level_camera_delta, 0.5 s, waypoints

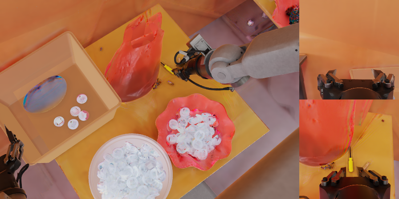R 83 1092 508, -39 85 34, 67 0 74, 24. L -387 867 225, -48 25 84, 86 -2 50, 88. Camera 1138, 0 94 34, 100 0 0

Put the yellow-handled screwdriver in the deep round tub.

R484531514499500500501
